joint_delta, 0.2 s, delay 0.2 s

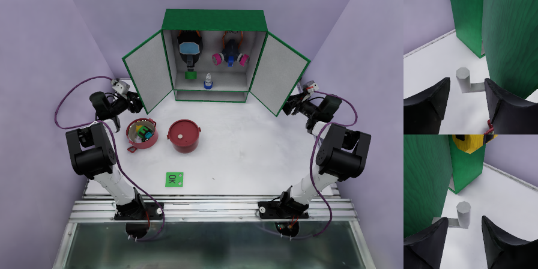R joints -25 103 55 38 -62 -11, 463 -352 162, 78 61 -10, 62 -79 2, 45. L joints 19 105 58 39 59 9, 483 324 170, 77 -64 -8, -64 -77 -3, 48. Camera -107 37 850, 49 0 -87, -1 -100 0

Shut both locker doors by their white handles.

R521512512515531517499 L486511514502468483499
